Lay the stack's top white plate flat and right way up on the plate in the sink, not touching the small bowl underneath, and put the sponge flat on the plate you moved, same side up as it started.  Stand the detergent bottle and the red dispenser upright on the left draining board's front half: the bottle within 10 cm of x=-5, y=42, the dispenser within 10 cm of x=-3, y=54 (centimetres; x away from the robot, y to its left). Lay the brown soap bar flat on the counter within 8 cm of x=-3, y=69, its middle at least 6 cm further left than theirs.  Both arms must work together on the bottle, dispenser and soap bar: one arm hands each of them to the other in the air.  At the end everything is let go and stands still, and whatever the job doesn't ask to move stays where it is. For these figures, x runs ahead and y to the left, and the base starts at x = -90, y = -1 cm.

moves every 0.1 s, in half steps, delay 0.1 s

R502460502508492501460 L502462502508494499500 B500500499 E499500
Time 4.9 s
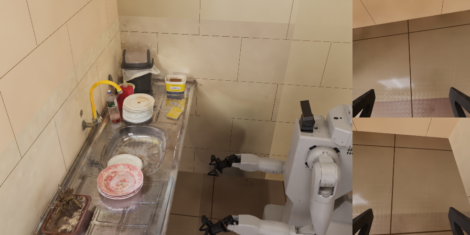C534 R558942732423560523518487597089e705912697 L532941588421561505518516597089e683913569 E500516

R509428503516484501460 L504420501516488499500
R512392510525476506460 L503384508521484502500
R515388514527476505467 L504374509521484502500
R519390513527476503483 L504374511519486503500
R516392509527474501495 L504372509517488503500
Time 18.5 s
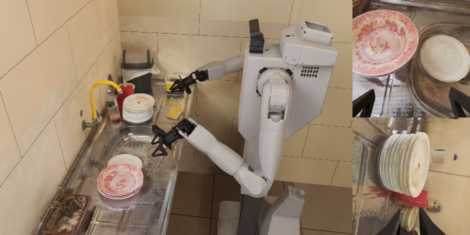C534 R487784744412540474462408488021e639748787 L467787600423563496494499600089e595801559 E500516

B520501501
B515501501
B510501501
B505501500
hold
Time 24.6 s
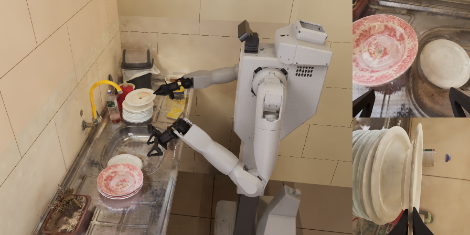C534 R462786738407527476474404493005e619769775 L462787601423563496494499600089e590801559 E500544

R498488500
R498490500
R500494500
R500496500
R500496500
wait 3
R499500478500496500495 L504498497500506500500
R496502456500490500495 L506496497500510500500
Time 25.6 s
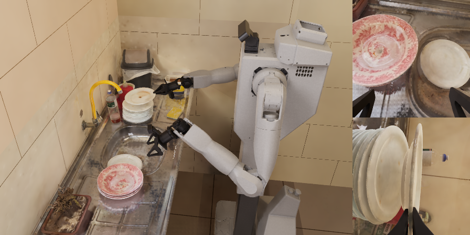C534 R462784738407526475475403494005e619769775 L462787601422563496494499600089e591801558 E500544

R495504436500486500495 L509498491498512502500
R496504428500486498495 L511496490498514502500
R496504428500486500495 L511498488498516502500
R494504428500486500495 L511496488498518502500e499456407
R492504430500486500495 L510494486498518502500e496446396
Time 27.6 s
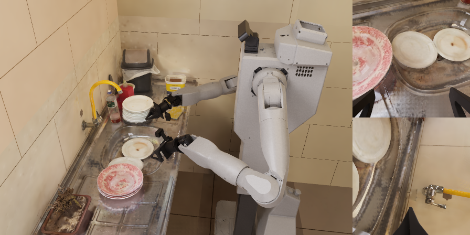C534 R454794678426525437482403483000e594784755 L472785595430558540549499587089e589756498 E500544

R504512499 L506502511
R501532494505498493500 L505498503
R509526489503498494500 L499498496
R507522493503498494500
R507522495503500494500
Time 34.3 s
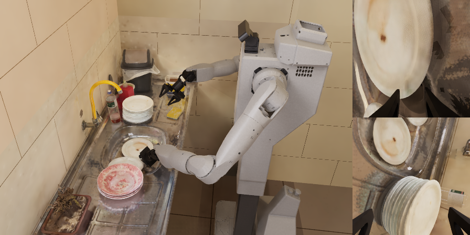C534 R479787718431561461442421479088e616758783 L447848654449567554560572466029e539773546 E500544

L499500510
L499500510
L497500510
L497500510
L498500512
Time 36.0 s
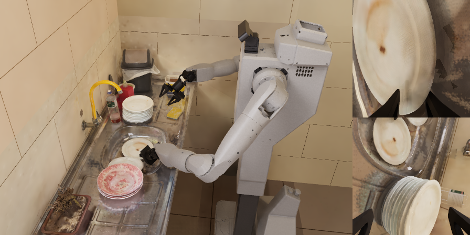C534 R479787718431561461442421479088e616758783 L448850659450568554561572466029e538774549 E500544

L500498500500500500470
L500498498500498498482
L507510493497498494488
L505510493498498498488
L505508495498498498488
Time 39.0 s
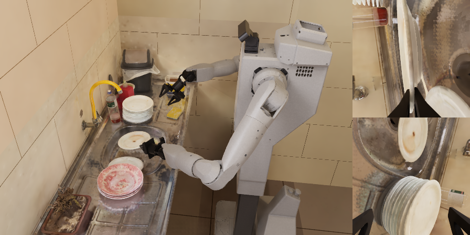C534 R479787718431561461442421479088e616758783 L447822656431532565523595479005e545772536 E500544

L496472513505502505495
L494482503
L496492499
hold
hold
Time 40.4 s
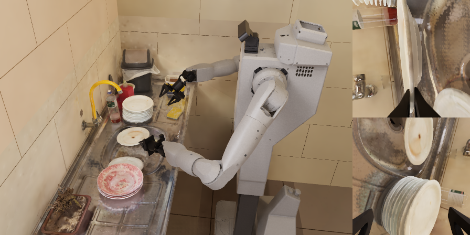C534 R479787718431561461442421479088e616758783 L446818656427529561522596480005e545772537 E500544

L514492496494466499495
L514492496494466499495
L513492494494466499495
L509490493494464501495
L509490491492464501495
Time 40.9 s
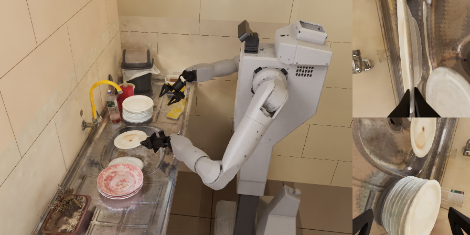C534 R479787718431561461442421479088e616758783 L447817653411533533528594482005e547777542 E500544

L511494490492466499495e527542549
L511496490494466501495e583586577
L512502484494462501495e624610608
L525530478491456495495e648616635
L530544468491450491495e662612664
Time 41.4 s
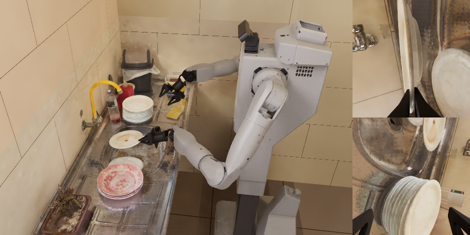C534 R479787718431561461442421479088e616758783 L446812650405531507530594485005e557789556 E500544

L529542458491442493495e665600688
L526542452491442493495e662582700
L524540450491444495495e647562694
L526546452491448493495e632544682
L529548458491456491495e613530662
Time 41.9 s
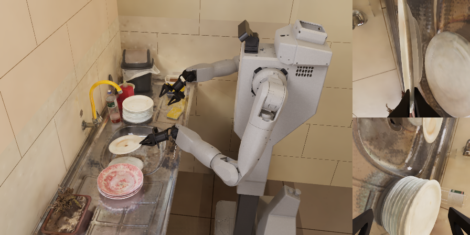C534 R479787718431561461442421479088e616758783 L447814646406530485532594489005e574801576 E500544

L530546466493462491495e594518645
L527540474493468493495e578508627
L524534483495474493495e560500611
L519526493497480494495e543494593
L513514508499490496495
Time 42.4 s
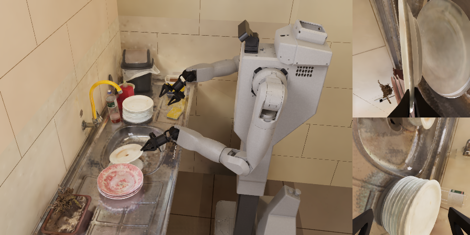C534 R479787718431561461442421479088e616758783 L450821637414532460538592493005e588804600 E500544

L508504517
L501494508
L501494504
L501494504
L501494504
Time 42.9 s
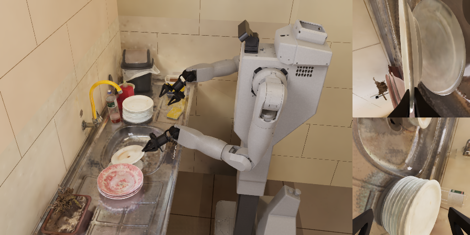C534 R479787718431561461442421479088e616758783 L450821639415533460539592494005e590804606 E500544

L500496500
hold
L500496502
L501498504
hold
hold
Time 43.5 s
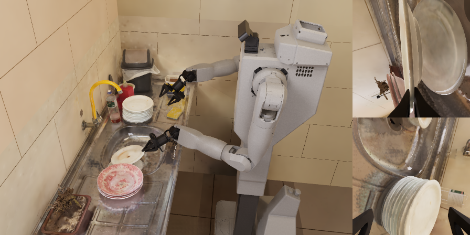C534 R479787718431561461442421479088e616758783 L450821638415533460538592493005e590804605 E500544

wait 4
L497494492
L492492485500500498495
L487490478499502494495e509496519
L485486476499502494495e509494525
L491496479501498496495
L497508494501502494495
L497516494501502494495
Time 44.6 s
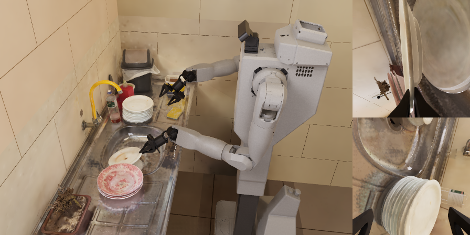C534 R479787718431561461442421479088e616758783 L447820633415535460541591492005e591803607 E500544

L497516492
L497516496503500494517e504496514
L499520496507498489517e502494518
L504526499510498486514
L507532507512498484500
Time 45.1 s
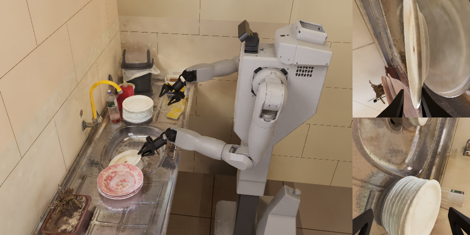C534 R479787718431561461442421479088e616758783 L446823632417539460545589493020e590803609 E500544

L506534503512498484500
L505534503512498484500
L504532501510498485500
L505532503510498485500
L505532503512498484500
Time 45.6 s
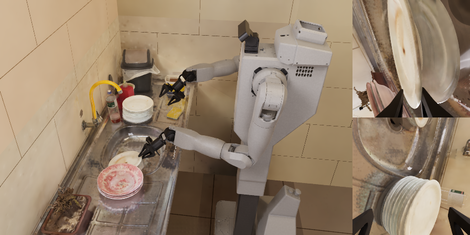C534 R479787718431561461442421479088e616758783 L447829633422551463554584501021e589802611 E500544

L506534503512498484500e489498493
L506530501510498485500e488498489
L504528497508500487500
L510520503509500489500
L519514509508498487500
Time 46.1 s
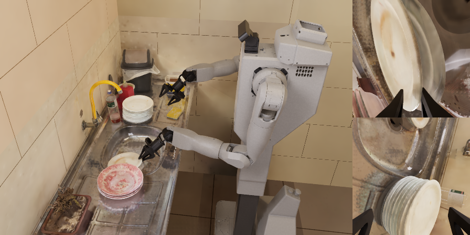C534 R479787718431561461442421479088e616758783 L447833634427559466560579507021e587802611 E500544

L526508515510498486500
L529502518512500486500
L531482522514500486500e505500495
L533466522514498484500e501500492
L527450519515500488500
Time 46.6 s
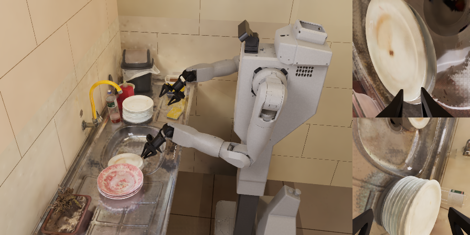C534 R479787718431561461442421479088e616758783 L451830637432567470567573514021e588802611 E500544

L524448513515502492500
L520442515517504494500
L524446515517504494500
L517474510511502494500e498500488
L513500506505502495500e498500486
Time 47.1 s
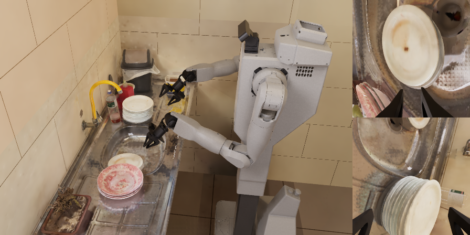C534 R479787718431561461442421479088e616758783 L455812640432570479567571521021e588802611 E500544

L510518503503502492500
L510518501503500492500
L510516503503500492500
L511518505503502494500
L506510503
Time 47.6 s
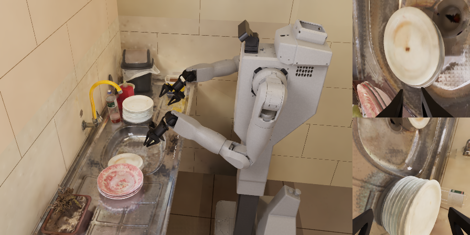C534 R479787718431561461442421479088e616758783 L455813641434572480569569521021e587802610 E500544

L506506501
hold
hold
hold
hold
R510504515497506490500 L504484487500510502535
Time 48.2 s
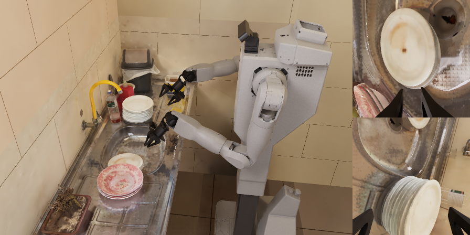C534 R479787718431561461442421479088e616758783 L456814641434573480569569522021e588803609 E500544

R518510528493512479500 L509468475501522506535
R526516541490518471500 L512454456501528510521
R529516547490518469500 L513454448499530510500e512512395
R531520548490518469500 L515454447499532510500e511508389
R529522551490518469500 L515452446500536512500e514502393
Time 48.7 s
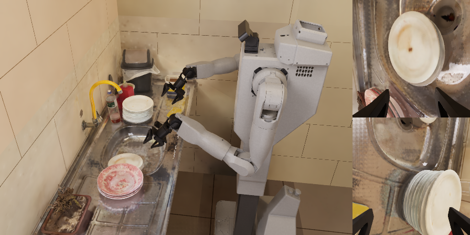C534 R485789724441571462425434493088e618756785 L459807635429570497570571509054e591805596 E500544

R529522549489520467500 L515452446500534512500
R529522549489520467500 L517460445499532510500
R529518547490520469500 L517462449501534510500
R529520549490520469500 L516464443502534512500
R529520549489518467500 L514470440499532510500
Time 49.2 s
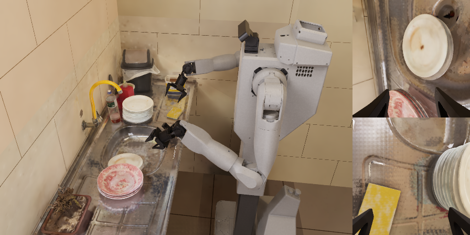C534 R492794735456582463410458513088e620752787 L462797624426563522563577489054e595804573 E500544

R529520549487518467500 L516474443499532510500
R525516549490520469500 L516476443499532510500
R525516549490520469500 L516480439499532510500
R523532537490518469500 L516486437499530508500
R518544528490518473500 L514488440499530508500e514462407
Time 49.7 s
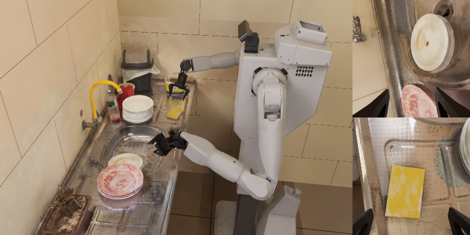C534 R499800746475588460406487531088e620750788 L466791609430556544550583474054e599800552 E500544

R506528515494510485500 L509494462499518504500e508472438
R499528494495504493500 L507498465498514502500
R494528489 L506494469501516504500
R492530485 L508494473503518504500
R495528491500502498500 L504500467498510502500
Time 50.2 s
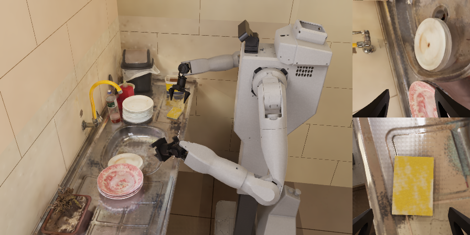C534 R501808748481589457407498537088e618753786 L468788600437552557541585467054e601794539 E500544

R493518493 L503498479500508502500
R493512495 L504496485500508502500
R493510495 L504498485500508502500
R495514495 L502496482500506502500
R495514493 L500496484500506502500
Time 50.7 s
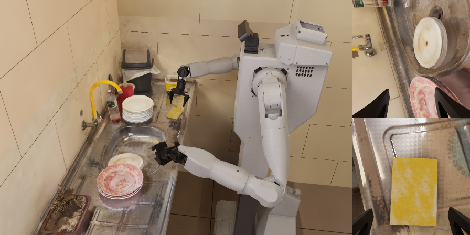C534 R500813746482589457407499538088e617756785 L469788595440551562536586464054e602791533 E500544

R495512495 L502496488500506502500
R495508497 L501496490
R496502499 L499496494
hold
hold
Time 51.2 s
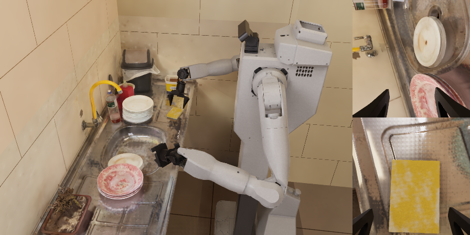C534 R499815745482589457407499538088e616758783 L470788593442550564534586463054e602790531 E500544

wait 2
R494510497
R491520493500504500500
R488528489
R490530485500504498500
R490528487
R490524487
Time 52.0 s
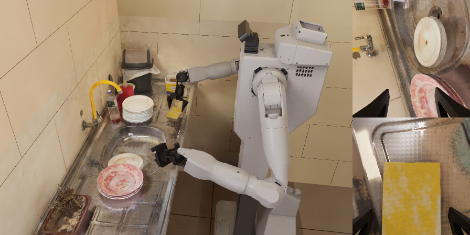C534 R497821743481589458408499540088e615762781 L470788593442550564534586463054e602790531 E500544

R493518491
R493514493
R495506497500500502460
R496500499500500502460
R500498500500500500460
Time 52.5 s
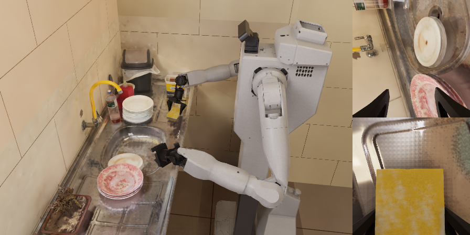C534 R496825741480589458409499541070e613765778 L470788593442550564534586463054e602790531 E500544

R500498500500500500460
R502498500500500500460
R502498500500500500460
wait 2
R506482499
R512466498
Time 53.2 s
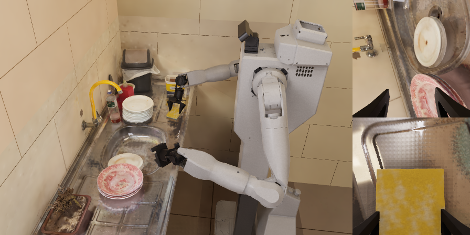C534 R496825741480589458409499541065e614764779 L470788593442550564534586463054e602790531 E500544

R518454496
R518446502
R522446501
R524450497
R518472498
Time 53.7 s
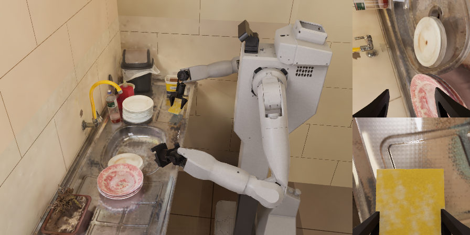C534 R499814741479589459409498541065e617760782 L470788593442550564534586463054e602790531 E500544

R510488499
R504498499
R504498497
R504498497
R504498497
hold
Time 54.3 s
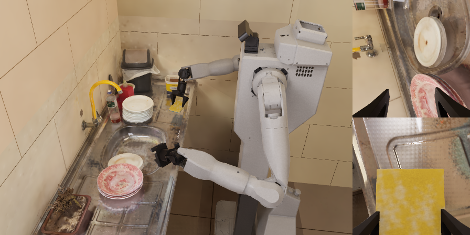C534 R501812741480589459409498541065e618758784 L470788593442550564534586463054e602790531 E500544

hold
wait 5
R489494479
R478490461498502500490
R468484440496502503490
R464482432496502503490
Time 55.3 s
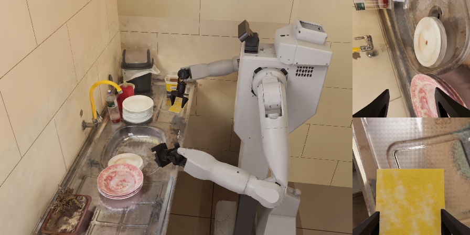C534 R499812737480589459410500543065e616760782 L470788593442550564534586463054e602790531 E500544

R464482432498502500490
R462480432498502502490
R459478435498504502490
R461482435
R461484433498502502490
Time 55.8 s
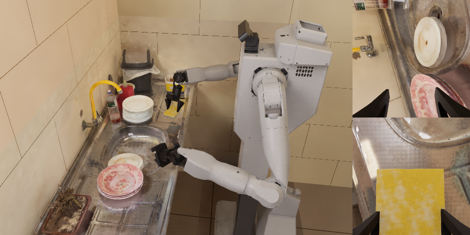C534 R492809721480588458411502546065e607767775 L470788593442550564534586463054e602790531 E500544

R459486435496502503490
R457488437496504503490
R457490437
R455494438500504502490
R453492438
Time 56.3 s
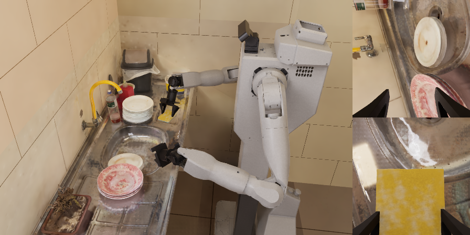C534 R483808704479587456412503548065e595774766 L470788593442550564534586463054e602790531 E500544

R451494440498504502490
R452494442
R452500442498504502490
R452500442
R450502442498504500490
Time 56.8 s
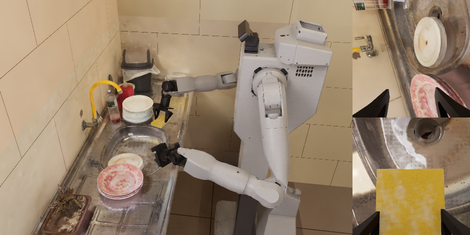C534 R472809691477587456414503551065e584779756 L470788593442550564534586463054e602790531 E500544

R450502442
R450500442498504502490
R451500440e457516437
R451502440498502500490e459516433
R455504436496504501490
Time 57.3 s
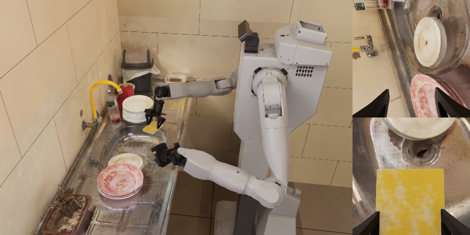C534 R462811679476586456415504553065e574782744 L470788593442550564534586463054e602790531 E500544

R453500436
R453502440498502500490
R450500444500504500490
R452500442
R453500438498502502490
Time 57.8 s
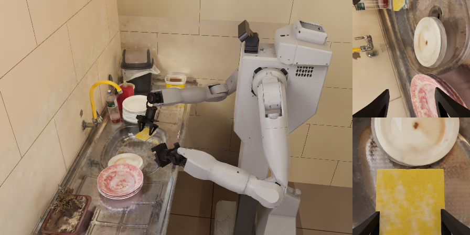C534 R452813666475586455417506556065e565784730 L470788593442550564534586463054e602790531 E500544

R453500438498502502490e464498426
R453502440498504500490e465496424
R455502434
R453498436498502502490
R451496440498502502490
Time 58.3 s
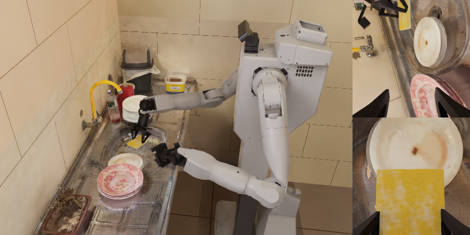C534 R442816652475585454419508558065e557784714 L470788593442550564534586463054e602790531 E500544

R453498438
R451500438498502502490
R451498440498504502490e465476422
R453498438e467472422
R462516441498502500490
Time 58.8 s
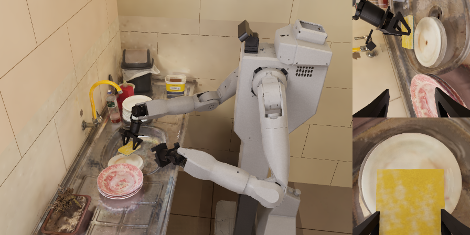C534 R431818639473585454421508561065e548780699 L470788593442550564534586463054e602790531 E500544

R465528450
R482548468
R492560485
R498556498
R499548504
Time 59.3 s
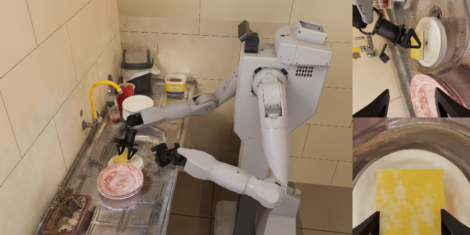C534 R425829631473584453421508561065e544775686 L470788593442550564534586463054e602790531 E500544

R498530500
R497520494
R499506492500500502526e495494507
R499498494500500502526e495494509
R496494503502498502523
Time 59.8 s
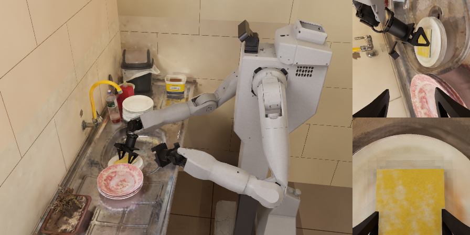C534 R426837630473584453421509561085e544775685 L470788593442550564534586463054e602790531 E500544

R495494507500500500505
R495496507
R495494505
R496496503
R503468508
